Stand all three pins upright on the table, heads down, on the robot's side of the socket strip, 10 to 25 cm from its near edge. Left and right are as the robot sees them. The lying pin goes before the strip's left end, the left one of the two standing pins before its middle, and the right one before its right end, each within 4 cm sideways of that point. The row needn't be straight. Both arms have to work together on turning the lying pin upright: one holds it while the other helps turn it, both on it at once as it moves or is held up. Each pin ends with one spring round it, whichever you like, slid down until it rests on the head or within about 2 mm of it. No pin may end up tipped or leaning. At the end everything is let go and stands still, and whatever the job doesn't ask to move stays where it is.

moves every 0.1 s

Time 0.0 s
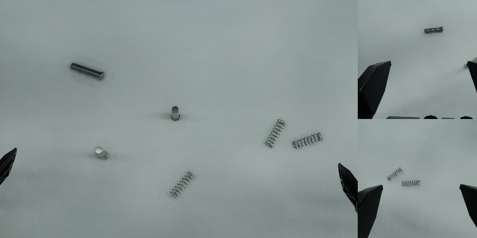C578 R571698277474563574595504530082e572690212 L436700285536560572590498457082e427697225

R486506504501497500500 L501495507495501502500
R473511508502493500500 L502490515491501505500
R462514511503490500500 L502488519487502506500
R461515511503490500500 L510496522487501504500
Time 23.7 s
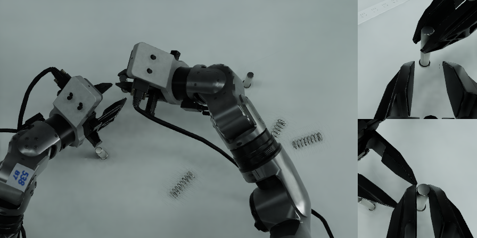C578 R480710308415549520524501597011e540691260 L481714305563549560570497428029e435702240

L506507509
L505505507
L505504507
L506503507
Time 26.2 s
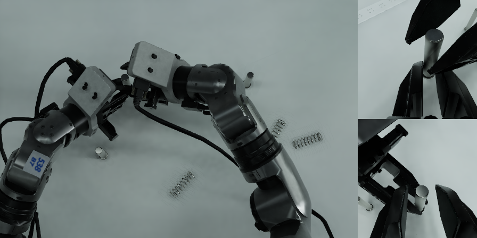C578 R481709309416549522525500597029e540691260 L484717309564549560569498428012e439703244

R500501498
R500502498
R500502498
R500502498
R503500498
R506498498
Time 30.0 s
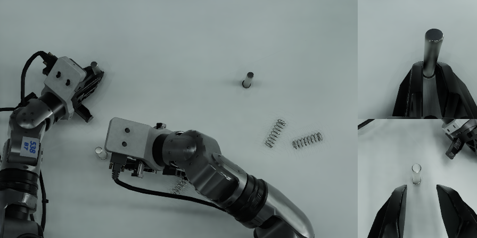C578 R478725284428568513519501598031e542700251 L469740322557548566576499435012e444704248

L499504498
L499503498
L499503498
L499503498
L499503498
R491510499 L499503499
R481519499 L499502499
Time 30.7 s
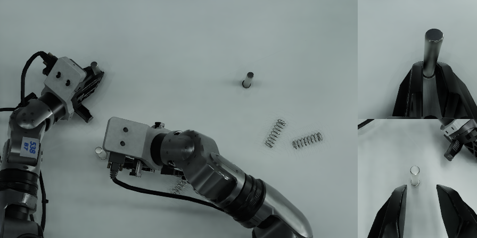C578 R476726284428568514519500598031e541700251 L469740322558548566576500435012e444704248

R478525499 L499502499
R482526500 L499502499
R489520501 L499502499
R491515500 L499502499
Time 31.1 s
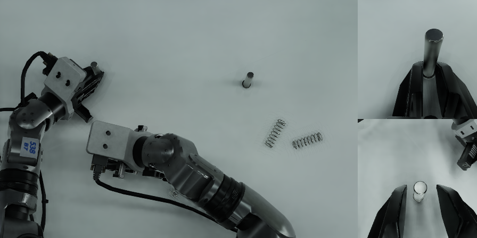C578 R470733284428568514519500598031e535701250 L469740321558548566576500434012e444704248

R496509499500500499469 L499502499
R497505498500500500469 L499502499
R499502498500500500482 L499502499
R499501498499500500489 L499502499
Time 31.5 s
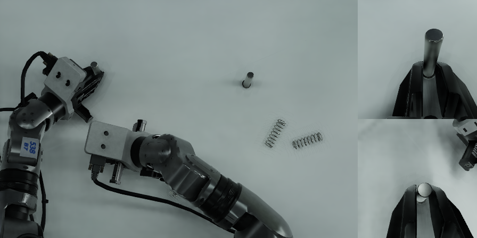C578 R469735285428568515520500598012e534702250 L469740321558548566576500434012e444704248

R499501497499499500489 L499502499
R499501497499499500489 L499502499
R500497498 L499502499
R500492498 L499502499
R511489508499502500490 L499502499
R521487520500503501490 L499502499
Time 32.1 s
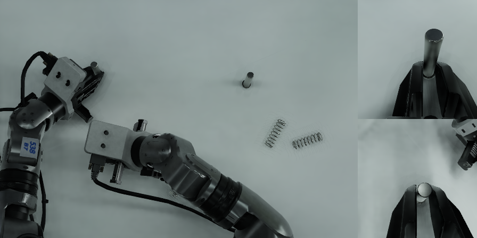C578 R471733286429569515521500598012e535701250 L469740321558548566576500434012e444704248

R525486525500504502490 L499502499
R527490527500506502490 L499502499
R526492527500508502490 L499502499
R529495531500510501490 L499502499
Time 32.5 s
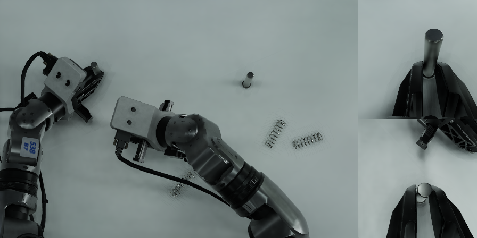C578 R481732295431569520528500596012e540699252 L469740321558548566576500434011e444704248

R520495522501507502490 L499502499
R520495523500508501490 L500502499
R524495526500510501490 L499502499
R529496531500513500490 L499502499
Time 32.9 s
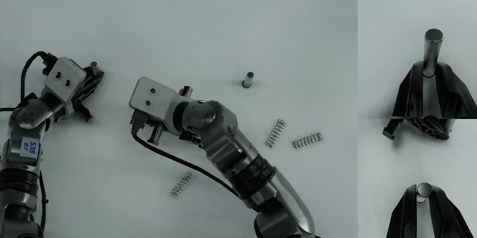C578 R488731302433570527538500592012e542697253 L469740321558548566576500434011e444704248

R522496523501510501490 L499502499
R521496524501510501490 L499502499
R523496526501510501490 L499502499
R527497528501512501490 L499502499
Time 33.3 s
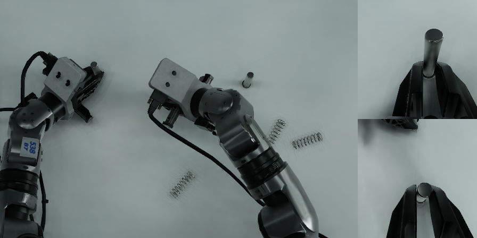C578 R496732310437570534549501587012e543696255 L469740321558548566576500434011e444704248

R520496521501509501490 L499502499
R516497518501507502490 L500502499
R514498517502506502490
R514498516502506502490 L499502499
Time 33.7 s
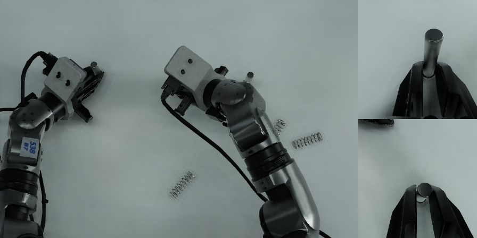C578 R501733315440570539556501583012e543695256 L469740321558548566576500434011e444704248

R510497513502504501490 L499502499
R507498511502503501490 L499502499
R506500509502503501490 L499502499
R505501507502503501490 L499502499
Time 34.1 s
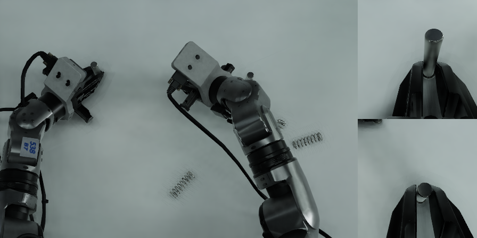C578 R504734317441569542559501581012e543695256 L469740321558548566576500434011e444704248

R503501506 L500502499
R502503504 L500502499
R502504503
R502504502 L499502499
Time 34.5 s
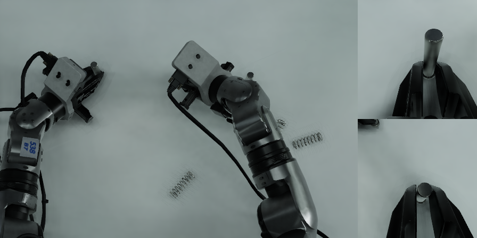C578 R503735318440567544559500581012e543695256 L469740321558548566575500434011e444704248

R503504501 L499502499
R504504500 L499502499
R504504499 L499502499
R504504499 L499502499
R504504499 L500502499
R504504499 L500502499
R504503499 L499502499
R504503499499501499540 L499502499500499500540
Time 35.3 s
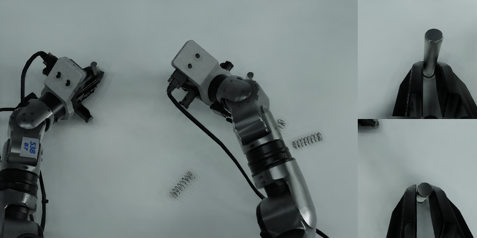C578 R503735318440567544559500581015e542695256 L469741321557549566576499435015e444704248

R503503499499501499540 L499502499500499500540
R501500500500500500533 L501497502502499499533
R498494503502499501513 L500495504502499499514
R497494503 L501495504
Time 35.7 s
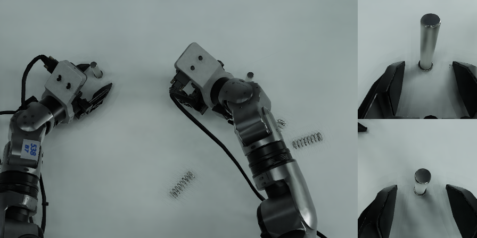C578 R505737318442569543560501580052e543695256 L469742320557550565576498435051e444704247

R498495503 L501495503
R499497502 L500496503
L501496502
R501497499 L500494501
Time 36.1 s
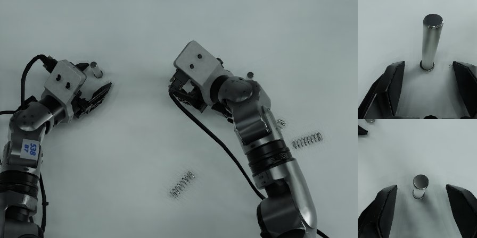C578 R504736318441568544560500580052e543695256 L469742320557550565576498435051e443704247

R502495498 L499492499
R503491497 L497490496
R504490495 L495489494
R506487494 L494486493
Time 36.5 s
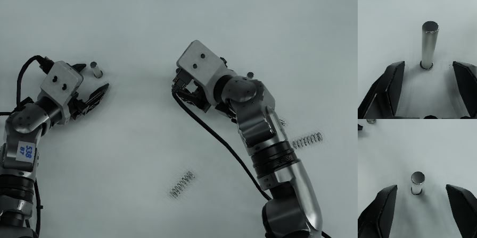C578 R506733318442569544560499580052e545695255 L467739319557550565576499435051e441704245

R506484493 L493483492
R512484486497496498500 L499485481498497501500
R518485479495491495500 L506487470496495503500
R521488476494489493500 L511487465496495503500
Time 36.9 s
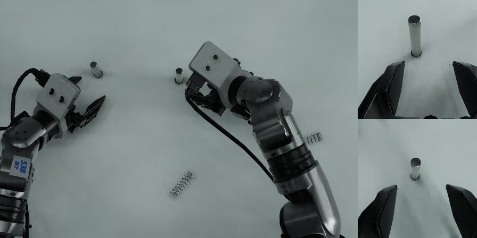C578 R512728314443572539555498583052e551693254 L467736311553554566578499438051e438705238

R519494475494488493500 L517488468495497504495
R518499476494489494500 L521493468493499506495
R521501478494489493500 L525497466490501508500
R514502484496492495500 L519501473492501506500
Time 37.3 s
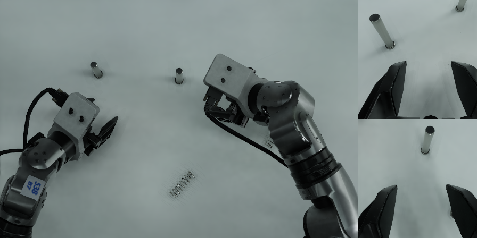C578 R520727306445579527544500590052e558689253 L474733301548562562580500439047e437706233

R514502486497492495500 L520503472492502505494
R515501487497491494500 L522503470492502505494
R522503486496490492500 L527502463490503506500
R516503490497493494500 L520502471492503505500
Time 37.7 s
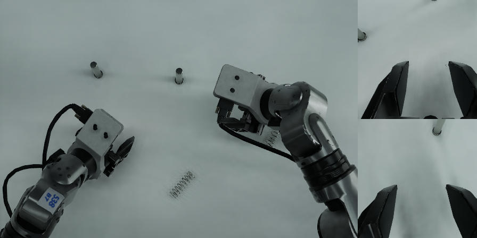C578 R525727301449584518533501594052e562687252 L481733292545569556579500438042e441708233

R515502492498493494494 L519502471493504505494
R518502492498493492494 L521502468494504505494
R523503491498491490500 L527501462494505504500
R517503494498494493500 L519501471495504504500
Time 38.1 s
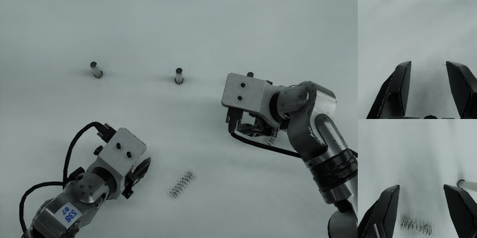C578 R530728298455589510523500597046e564684251 L488732283543574551577500436037e448712233

R517503494498493493500 L518502471497504503500
R520503494498492491500 L521502467498504501500
R525503494499491489500 L528500461498505499500
R528505492499489487493 L528500462500505497500
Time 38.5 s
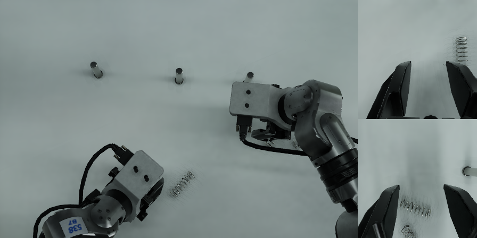C578 R536729295464593504512500599045e566681251 L494732274542575551575502434037e451713230

R531505491499487486493 L527501465502506495500
R533506491499485484493 L522503476502504495500
R534506492500484484500 L517505489502502496500
R533506493501485484495e508487496 L511505494e489495503
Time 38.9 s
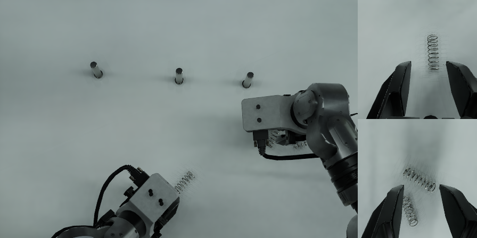C578 R547731292481598498493501600037e568679250 L500733268547572552573501432037e448712226

R531505494502487486500e508487496 L507505494e490495504
R523504495501490489500 L504503493
R516505494501491492500 L505502492497501498500
R515504497502493493500 L504502494
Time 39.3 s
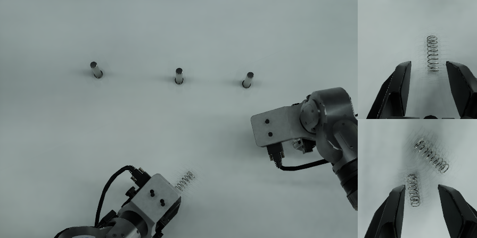C578 R554732290494600497479501598034e570675249 L500733268547571552573502432037e445711228

R516503498503494493500 L503502494
R513503497502495495500 L502502495
R512502498502496495500 L502501496e495498504
R509502499501498497500 L501501498e495497505
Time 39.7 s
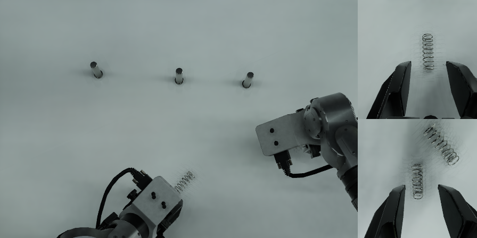C578 R557733289500600499472501596034e571675247 L501734267548572551573500431037e445711228

R507503500501498497500
R507505499501498497500
R508506499502498496500e501496499
R507505499502498496500e501496500
